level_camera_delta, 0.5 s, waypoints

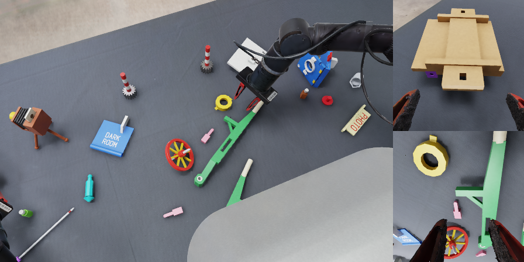R 127 665 384, -33 93 -13, 72 16 -68, 36. L -527 695 109, -66 51 56, 65 1 76, 79. Camera 783, 0 91 41, 100 0 0

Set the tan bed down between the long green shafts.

R500500500500500500501 L481513518501499500491
